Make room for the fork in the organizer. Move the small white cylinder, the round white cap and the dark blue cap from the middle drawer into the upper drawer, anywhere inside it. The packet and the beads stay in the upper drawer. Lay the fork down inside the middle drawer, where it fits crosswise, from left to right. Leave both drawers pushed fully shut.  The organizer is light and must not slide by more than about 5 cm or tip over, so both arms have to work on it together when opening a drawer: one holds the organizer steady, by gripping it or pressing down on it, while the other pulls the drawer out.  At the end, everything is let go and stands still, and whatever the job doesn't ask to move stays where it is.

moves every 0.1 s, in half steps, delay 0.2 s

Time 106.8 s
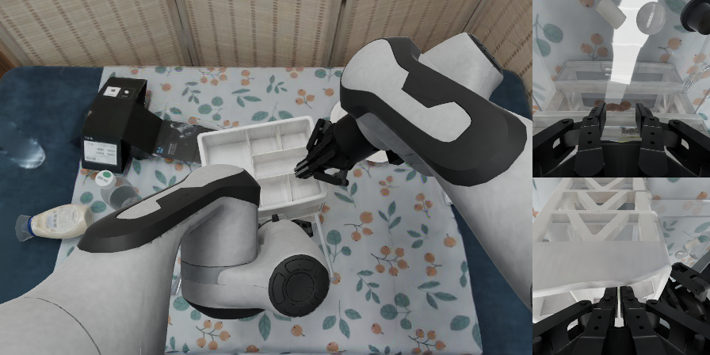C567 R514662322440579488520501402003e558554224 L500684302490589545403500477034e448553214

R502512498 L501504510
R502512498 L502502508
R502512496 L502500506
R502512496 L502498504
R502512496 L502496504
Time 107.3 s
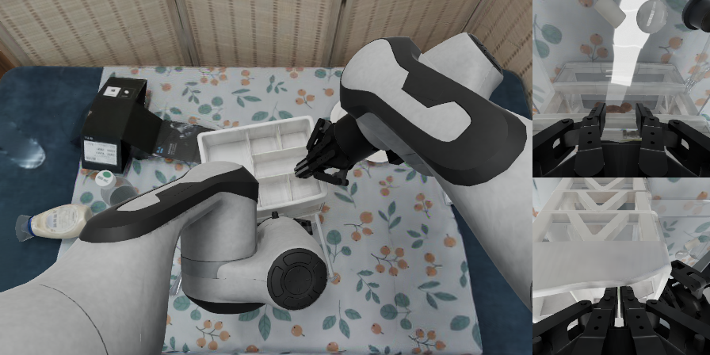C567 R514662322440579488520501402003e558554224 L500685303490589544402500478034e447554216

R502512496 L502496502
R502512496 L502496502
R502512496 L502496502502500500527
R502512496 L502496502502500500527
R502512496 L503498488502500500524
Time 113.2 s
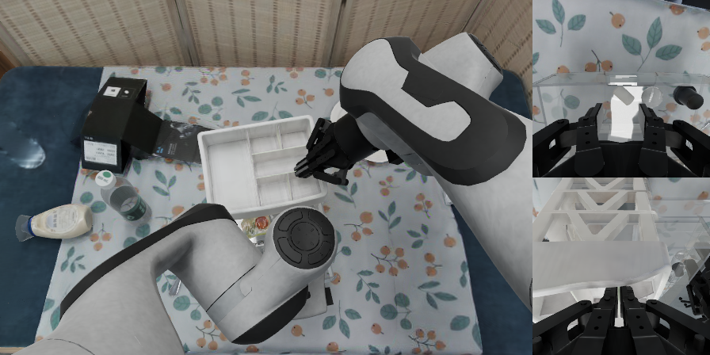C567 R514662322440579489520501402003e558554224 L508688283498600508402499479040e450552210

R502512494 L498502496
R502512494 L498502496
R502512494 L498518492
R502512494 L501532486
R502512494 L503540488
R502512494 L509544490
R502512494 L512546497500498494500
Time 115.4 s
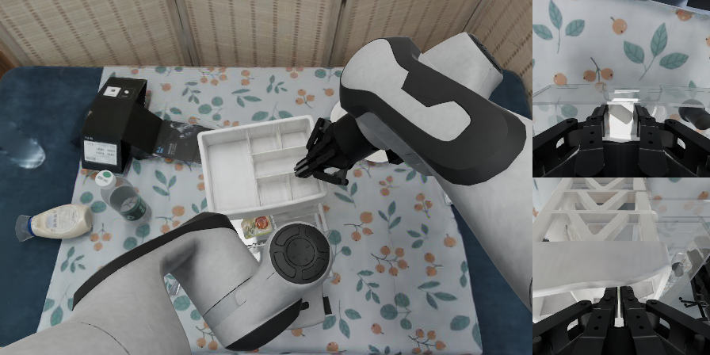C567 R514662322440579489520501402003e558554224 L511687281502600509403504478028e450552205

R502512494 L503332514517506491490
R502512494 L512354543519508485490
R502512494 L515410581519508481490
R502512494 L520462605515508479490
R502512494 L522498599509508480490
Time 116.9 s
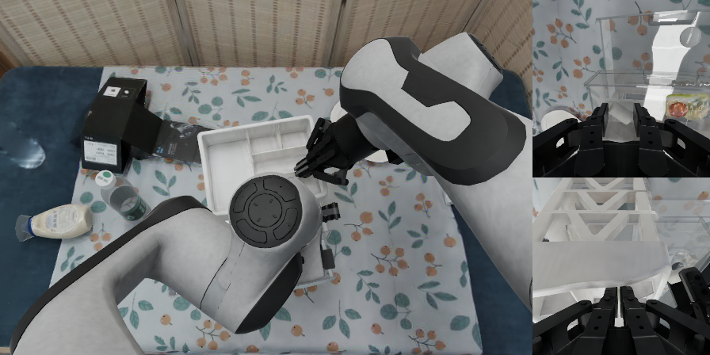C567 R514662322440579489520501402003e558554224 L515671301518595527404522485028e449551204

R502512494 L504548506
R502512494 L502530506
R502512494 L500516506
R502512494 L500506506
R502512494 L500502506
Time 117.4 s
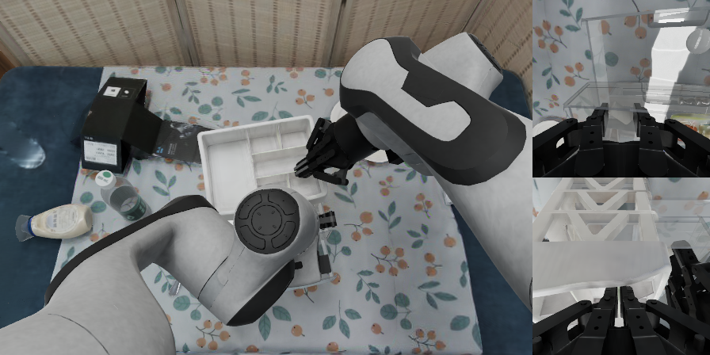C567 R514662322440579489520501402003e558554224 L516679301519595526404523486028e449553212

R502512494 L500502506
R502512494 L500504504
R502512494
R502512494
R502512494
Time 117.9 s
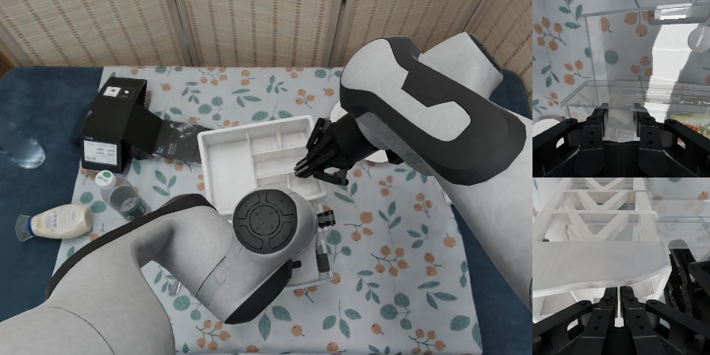C567 R514662322440579489520501402003e558554224 L515679302519594527404523485028e449553213

R502512494
R502512494 L502502498498500500514
R502512494 L502502498498500500511
R502512494 L502480498498500500511
R502512494 L500458496498500500505
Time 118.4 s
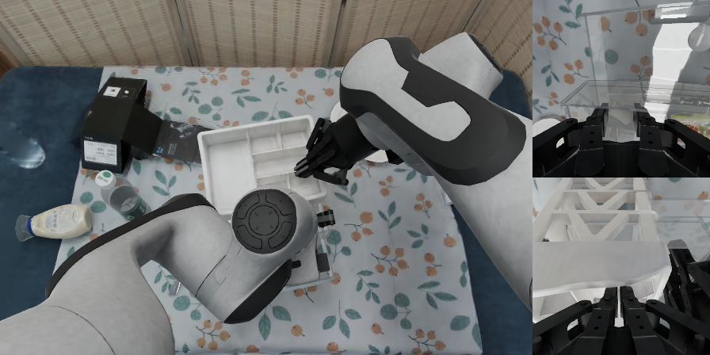C567 R514662322440579489520501402003e558554224 L516679302519594527404524485034e449553213

R502512494 L498412494
R502512494 L497368490
R502512494 L478366467497502520500
R502512494 L459380442490500535500
R502512494 L443420417483498547494
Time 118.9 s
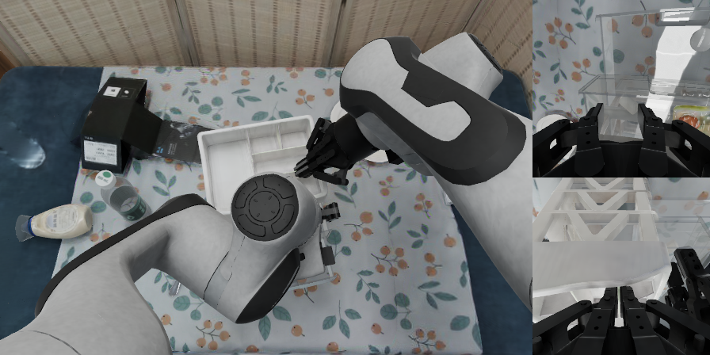C567 R514662322440579489520501402003e558554224 L516667301516596523404521483039e450551204

R502512494 L431452410481494555494
R502512494 L425476410479492557500
R502512494 L425484414479490559500
R502512494 L426498422479490559500
R502512494 L430510430479490559500
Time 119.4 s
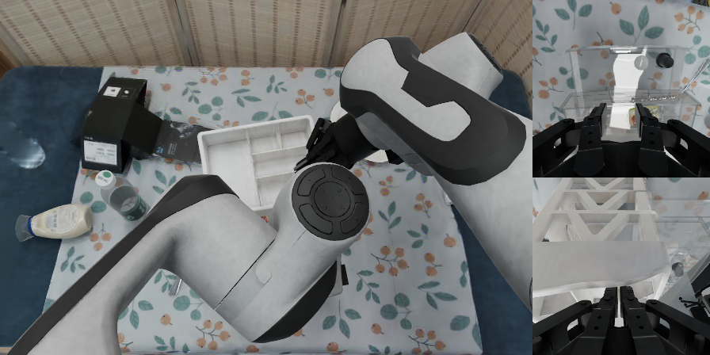C567 R514662322440579489520501402003e558554224 L505662286486598511403488480033e451550193

R502512494 L441542452479490555500
R502512494 L452574471477490551500
R502512494 L471588488480492535500
R502512494 L486592499481492523500
R502512494 L498580504485492511500
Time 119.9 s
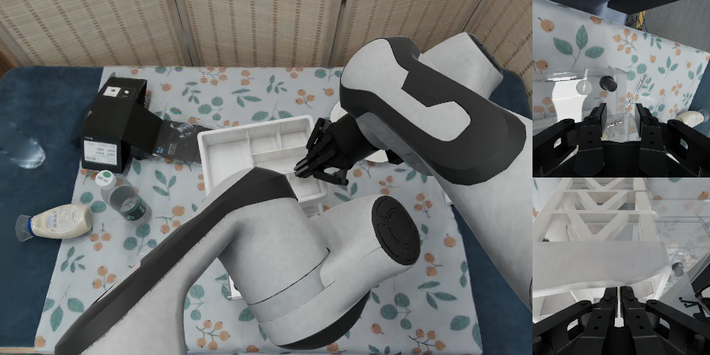C567 R514662322440579489520501402003e558554224 L492672276451587499415451479033e452552204

R502512494 L502562506490494507500
R502512494 L504534506494496506500
R502512494 L502510504
R502512494 L502494504
R502512494 L498486502
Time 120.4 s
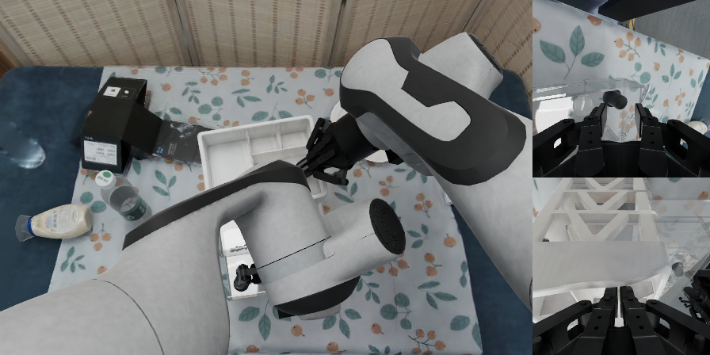C567 R514662322440579489520501402003e558554224 L492684277449585493417448480033e451556220

R502512494 L496484502
R502512494 L496486500
R502512494 L496488500
R502512494 L498492498
R502512494 L500494498
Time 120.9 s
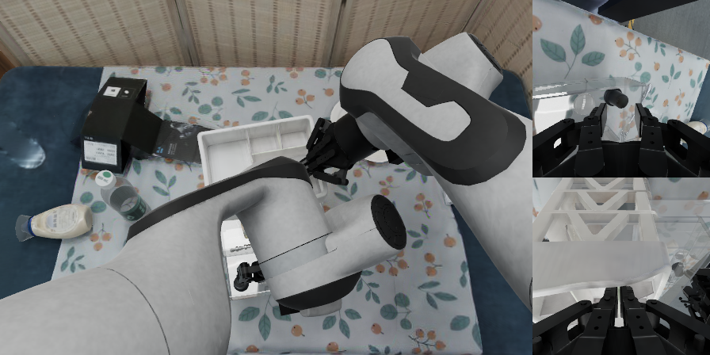C567 R514662322440579489520501402003e558554224 L492683277447585493418447480033e451556222

R502512494
R502512494
R502512494
R502512494
R502512494
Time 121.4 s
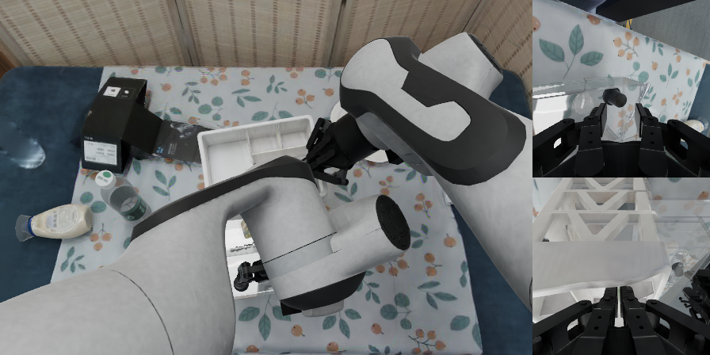C567 R514662322440579489520501402003e558554224 L492683277447584493418446480033e451557222

R502512494 L496510498
R502512494 L492522498
R502512494 L488534497
R502512494 L488546497
R502512494 L488554495
R502512494 L492560496
R502512494 L496550496
R502512494 L500538498
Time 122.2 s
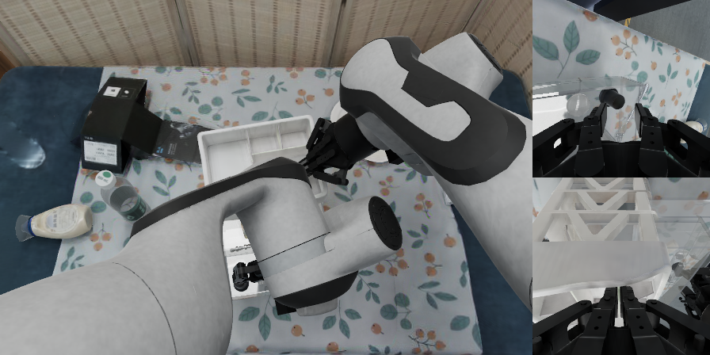C567 R514662322440579489520501402003e558554224 L489686277445583492419445479033e451557223

R502512494 L498528498
R502512494 L494522498502502494500
R502512494 L494520496504502496500
R502512494 L494518496
R502512494 L496524496
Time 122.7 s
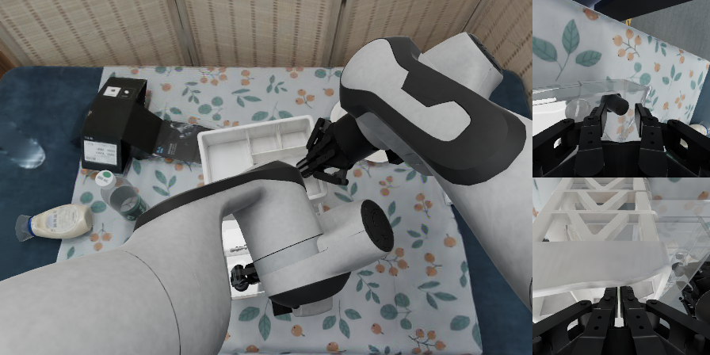C567 R514662322440579489520501402003e558554224 L488689277446584492419445479033e451558225

R502512494 L498530494
R502512494 L498530494
R502512494 L500526494
R502512494 L500524496
R502512494 L500524496
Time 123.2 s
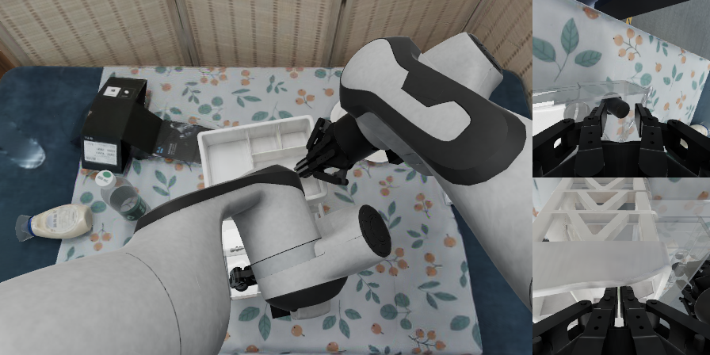C567 R514662322440579489520501402003e558554224 L488690277446584493419445479033e451558225

R502512494 L500522496
R502512494 L500522496
R502512494 L500520496
R502512494 L500514498
R502512494 L500508500
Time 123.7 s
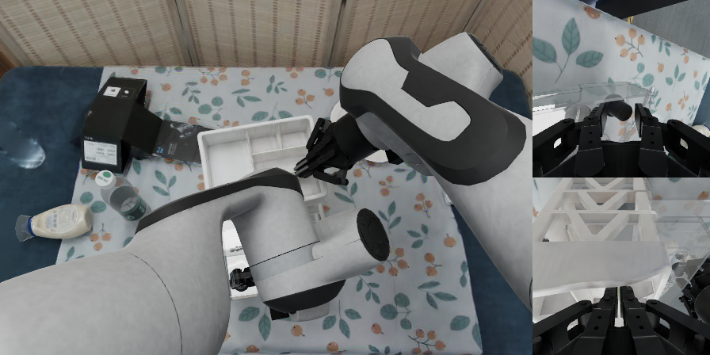C567 R514662322440579489520501402003e558554224 L488692276446584494418446479033e451558226

R502512494
R502512494
R502512494
R502512494 L500500498498500498467
R502512494 L500500494498500498467
R502512494 L500500494498500498470
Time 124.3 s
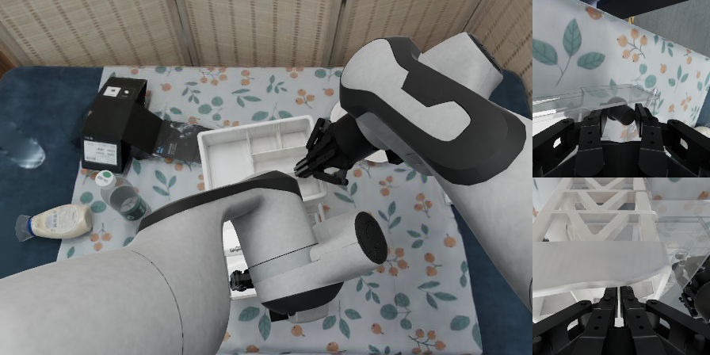C567 R514662322440579489520501402003e558554224 L488693276447584494418447479030e451559226

R502512494 L502504492498500498475
R502512494 L508484492498500498475
R502512494 L514462493498500498475
R502512494 L524426493
R502512494 L534394494498500496490
R502512494 L538358494503504486477
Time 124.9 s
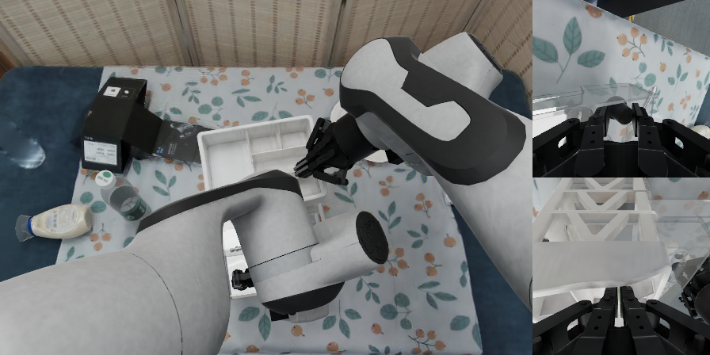C567 R514662322440579489520501402003e558554224 L489691276447585494418447478023e451557222

R502512494 L536332494509506475478
R502512494 L532322502516510465478
R502512494 L528322508524512459490
R502512494 L526370538531514454490
R502512494 L526418566531514452490
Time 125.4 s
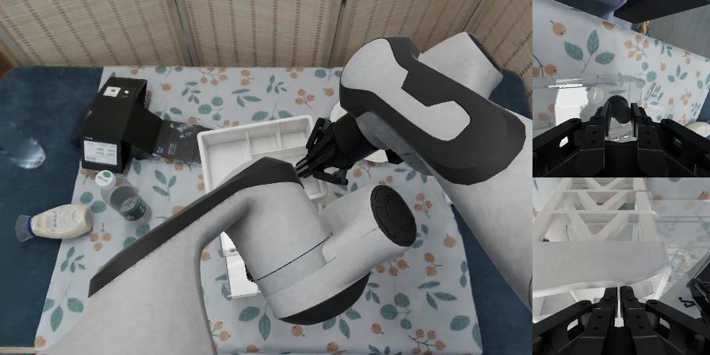C567 R514662322440579489520501402003e558554224 L499668279463593499410463476023e451552205

R502512494 L527464586529512450490
R502512494 L533494594523512449490
R502512494 L531506580516510459490
R502512494 L528508562512510467490
R502512494 L524504533505508478490
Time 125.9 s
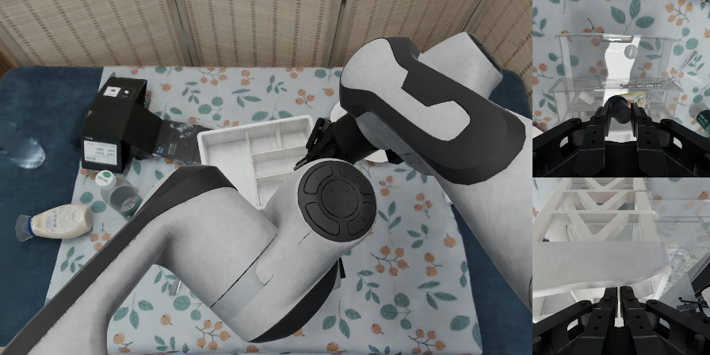C567 R514662322440579489520501402003e558554224 L504658295492597521403497477023e451550190

R502512494 L519500513501508488490
R502512494 L514494501498508494490
R502512494 L512490499500506496490
R502512494 L510508499500506496490
R502512494 L510528501500506496490
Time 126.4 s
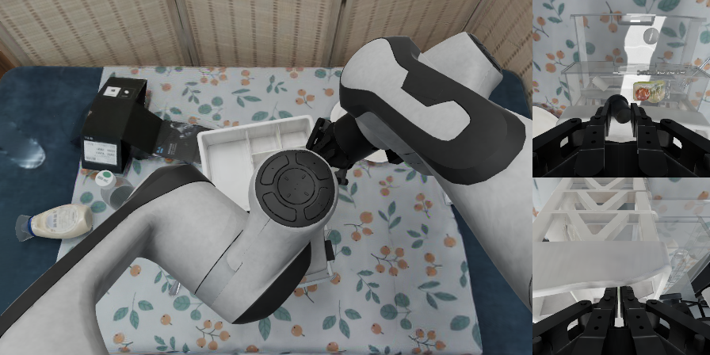C567 R514662322440579489520501402003e558554224 L506660300500597523403505478022e450550195

R502512494 L510552501498506496490
R502512494 L508574500
R502512494 L504572500
R502512494 L506566502
R502512494 L508552502
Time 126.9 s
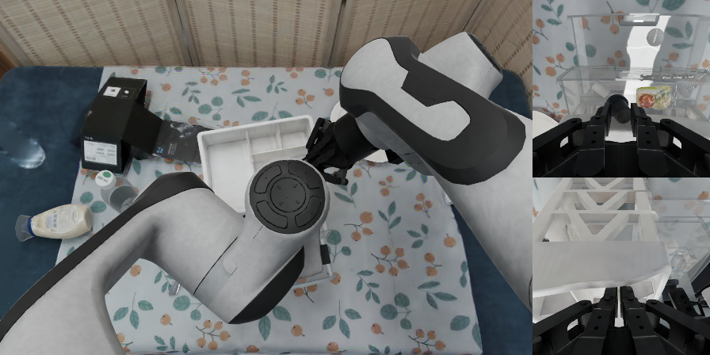C567 R514662322440579489520501402003e558554224 L506668300502597523402507480022e450550199

R502512494 L508542502
R502512494 L508524500
R502512494 L506512500
R502512494 L504502500
R502512494 L504502498
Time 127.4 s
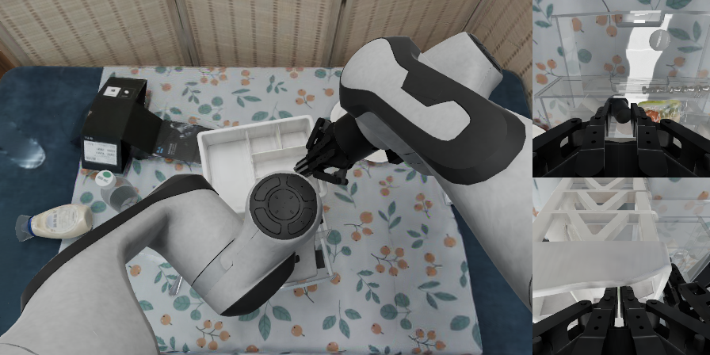C567 R514662322440579489520501402003e558554224 L507675300503597522402507481022e449551207

R502512494 L504502498
R502512494 L504502498
R502512494 L504502498
R502512494 L504502498
R502512494
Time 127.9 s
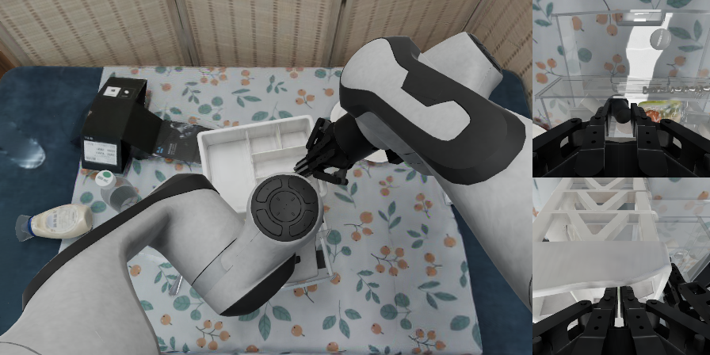C567 R514662322440579489520501402003e558554224 L507675300502597523402507481022e449551207

R502512494
R502512494
R502512494 L502502500500500500514
R502512494 L502502500500500500511
R502512494 L502478498500500500511
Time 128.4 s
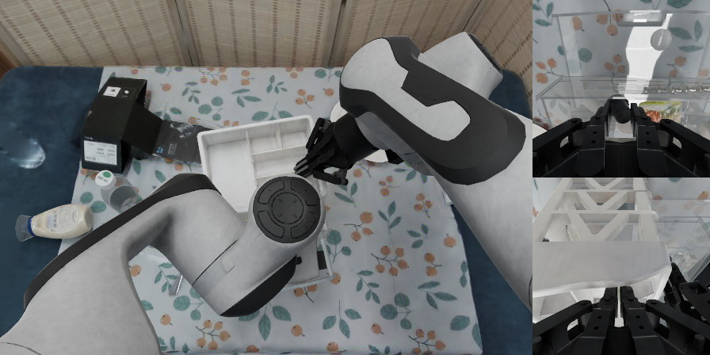C567 R514662322440579489520501402003e558554224 L507676300502597523402507481022e449551207

R502512494 L500454498500500500505
R502512494 L497408488
R502512494 L490368473498500502500
R502512494 L468382426494502506513
R502512494 L451412383489504509513
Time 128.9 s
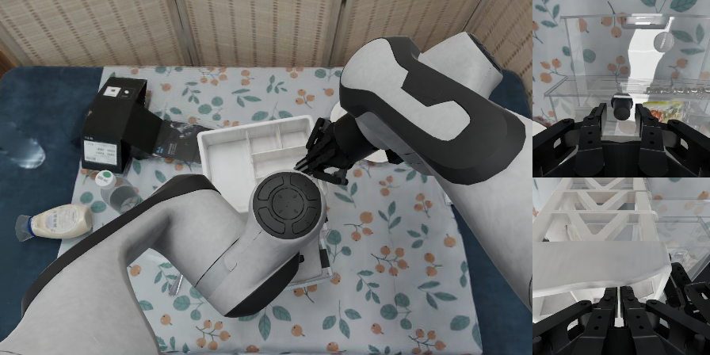C567 R514662322440579489520501402003e558554224 L508671299503598521403508479033e449551202

R502512494 L442476368487504509511
R502512494 L433532370486504507500
R502512494 L445580411488502505500
R502512494 L459606452488502501500
R502512494 L479602485492502498500
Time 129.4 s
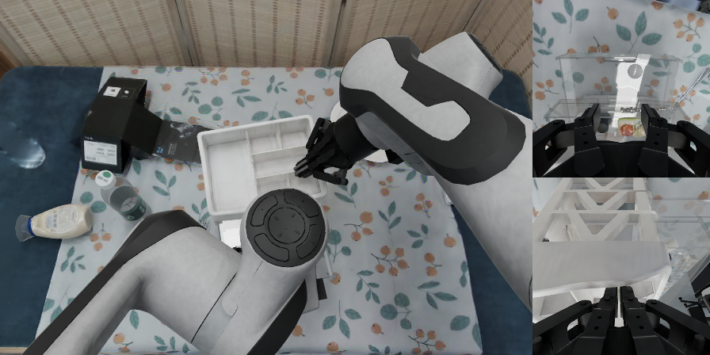C567 R514662322440579489520501402003e558554224 L501668281497599513402500478046e450550187

R502512494 L494592502494502498500
R502512494 L499576510
R502512494 L503564512
R502512494 L503540510
R502512494 L504518508
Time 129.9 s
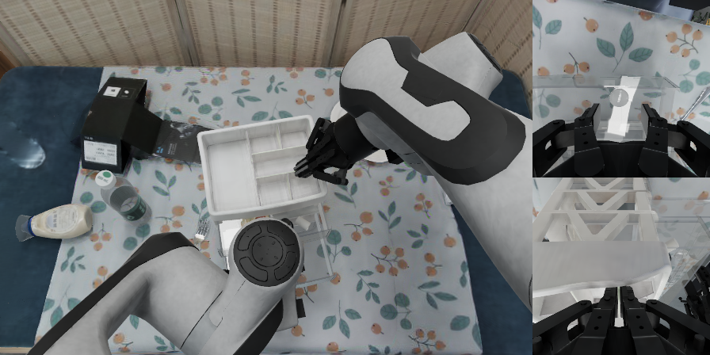C567 R514662322440579489520501402003e558554224 L497686279497600509402499479046e450550196

R502512494 L502500508
R502512494 L501490510
R502512494 L499488512
R502512494 L499488512
R502512494 L497488510
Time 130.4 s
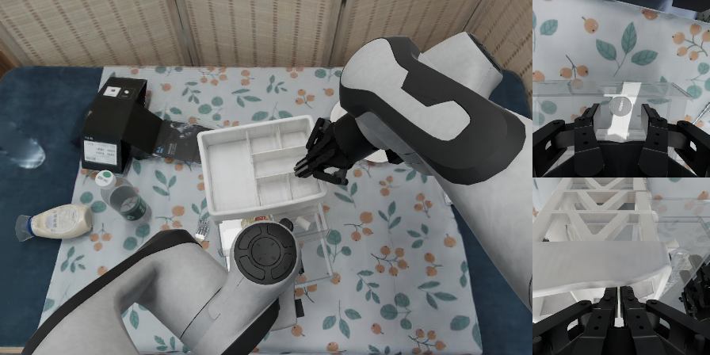C567 R514662322440579489520501402003e558554224 L498690279498600508402499479046e450551202

R502512494 L498490506
R502512494 L496492502
R502512494 L496494500
R502512494 L496496498
R502512494 L496498498
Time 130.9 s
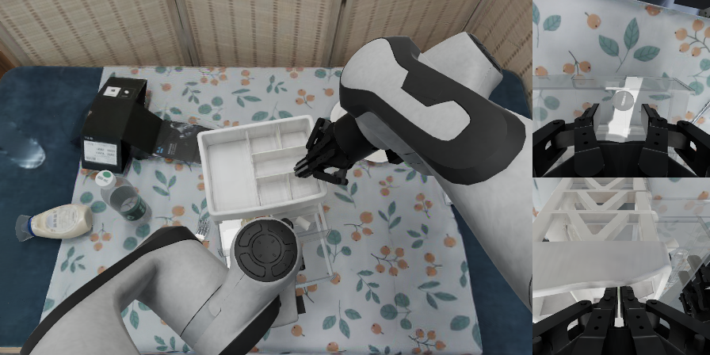C567 R514662322440579489520501402003e558554224 L498688280498600509402500479046e450551202

R502512494 L496500496
R502512494 L496500496
R502512494 L496502496
R502512494 L496502496
R502512494 L496502496
R502512494 L498500496
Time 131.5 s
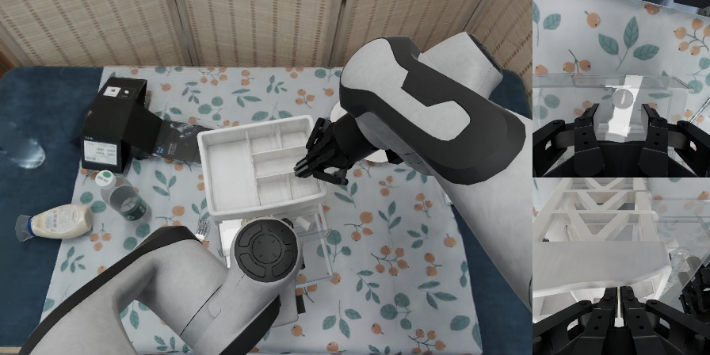C567 R514662322440579489520501402003e558554224 L498688280498600509402500479046e450551202

R502512494 L498500498
R502512494
R502512494 L498520500
R502512494 L498542502
R502512494 L500550502
R502512494 L508556500
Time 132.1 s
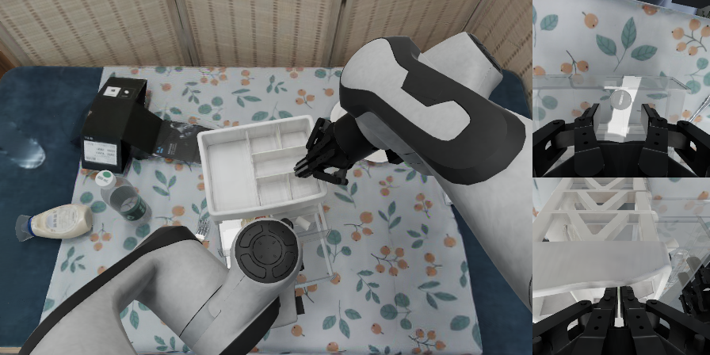C567 R514662322440579489520501402003e558554224 L496689280495599510402497479046e450551204

R502512494 L514554499498498492500
R502512494 L516550497499498490500
R502512494 L516538499498498492500
R502512494 L512526501498498492500
R502512494 L512518505498498492500
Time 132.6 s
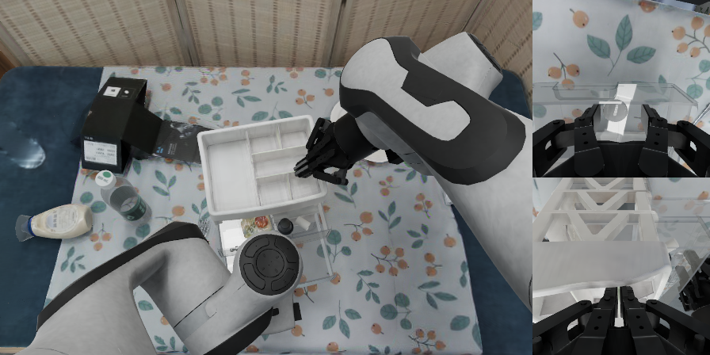C567 R514662322440579489520501402003e558554224 L496696278494599510402497479046e449552209

R502512494 L512512507498500492500
R502512494 L512512505500500492460
R502512494 L510512503500500494460
R502512494 L508512500498500494460
R502512494 L504512500498498496466
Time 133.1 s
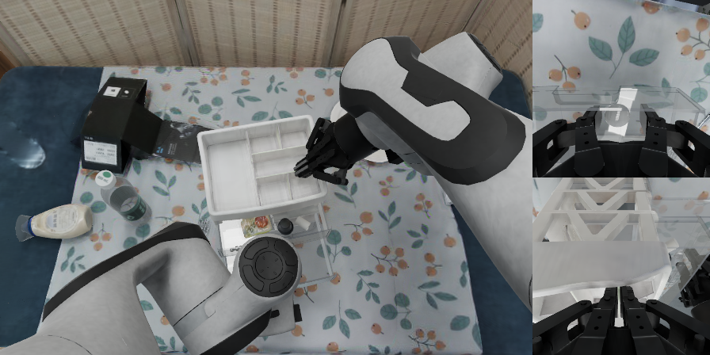C567 R514662322440579489520501402003e558554224 L497697279496599511402498480034e449552210

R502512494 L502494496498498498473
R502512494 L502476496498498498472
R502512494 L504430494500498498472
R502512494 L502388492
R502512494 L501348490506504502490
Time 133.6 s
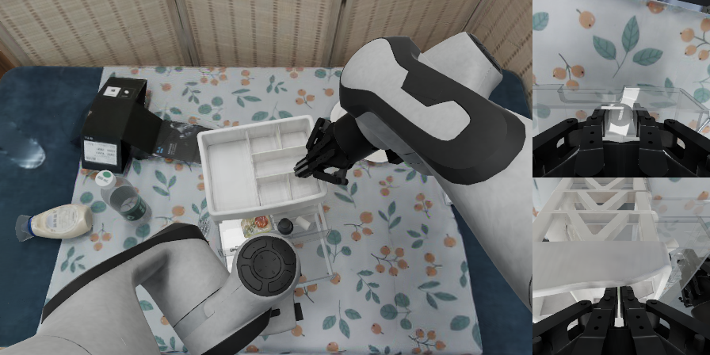C567 R514662322440579489520501402003e558554224 L498695279498600510403500477028e449552205

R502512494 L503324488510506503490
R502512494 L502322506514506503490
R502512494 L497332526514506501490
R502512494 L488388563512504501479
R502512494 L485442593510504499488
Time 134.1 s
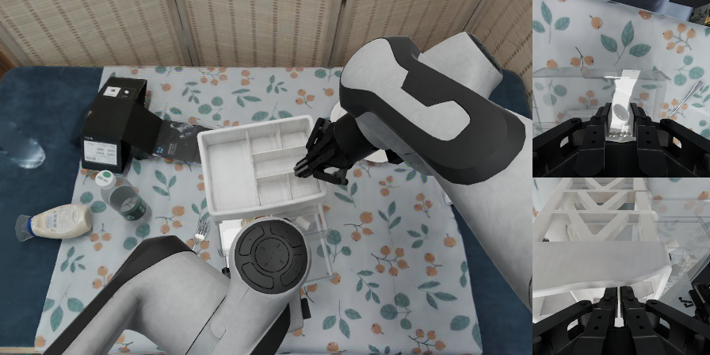C567 R514662322440579489520501402003e558554224 L497668280495599516403498477012e451550184

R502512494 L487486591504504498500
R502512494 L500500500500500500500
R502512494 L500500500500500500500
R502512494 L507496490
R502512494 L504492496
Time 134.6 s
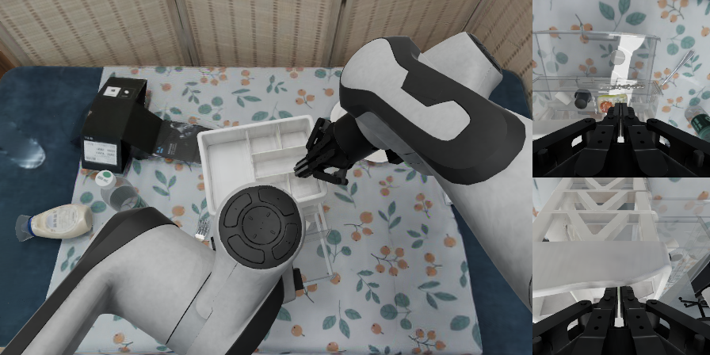C567 R514662322440579489520501402003e558554224 L494660289493597522403498476001e451551179

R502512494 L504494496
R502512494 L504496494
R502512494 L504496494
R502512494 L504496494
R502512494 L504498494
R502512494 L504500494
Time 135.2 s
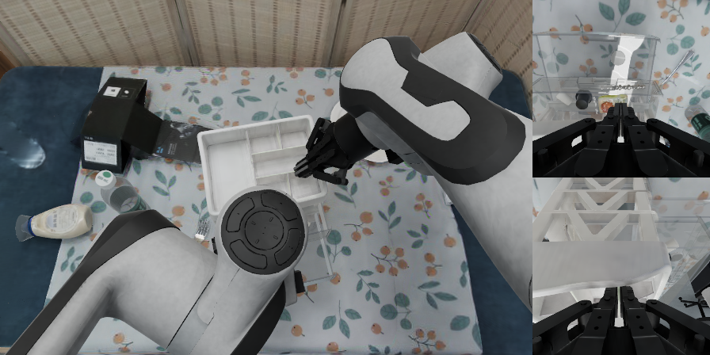C567 R514662322440579489520501402003e558554224 L494659289493597523403498476001e451551178

R502512494 L502502494
R502512494 L502502496
R502512494
R502512494
R502512494
